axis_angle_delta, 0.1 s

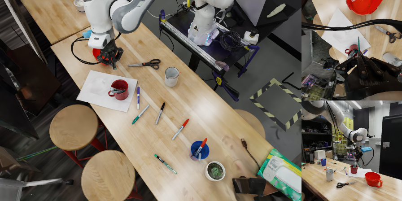R 633 -37 172, 8 21 -97, -97 24 -2, 5. Camera 886 531 962, -30 -34 -89, -75 66 0

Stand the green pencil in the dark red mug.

position: 0.9 2.4 1.9; rotation: 0.56 -0.17 -0.81 24.0; gripper: 0.0
